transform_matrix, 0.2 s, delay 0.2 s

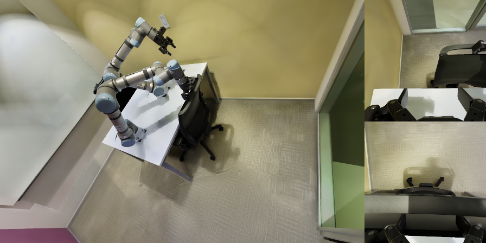R 555 74 198, -1 0 -100, 3 -100 0, 87. L 373 344 425, 49 2 -87, 1 -100 -1, 87. Camera 1159 -544 970, -56 37 -74, 82 38 -42
right matrix: 1.000 0.027 -0.006 0.555 0.027 -1.000 0.000 0.074 -0.006 0.000 -1.000 0.198; gripper: 0.087
left matrix: 0.870 0.008 0.494 0.373 0.000 -1.000 0.016 0.344 0.494 -0.013 -0.869 0.425; gripper: 0.087

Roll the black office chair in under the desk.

right matrix: 1.000 0.020 -0.004 0.551 0.020 -1.000 0.001 0.073 -0.004 -0.002 -1.000 0.200; gripper: 0.088
left gripper: 0.088
